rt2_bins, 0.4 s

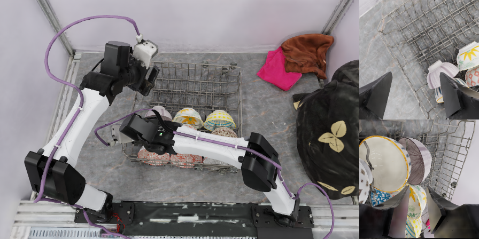R 281 142 164, 65 31 -69, 71 5 70, 29. L 398 171 269, 70 -37 -61, -56 -81 -14, 73. Camera -143 26 978, 48 2 -88, 2 -100 -2

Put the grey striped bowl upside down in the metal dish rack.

0 132 130 118 125 127 127 172 127 131 132 119 130 135 33
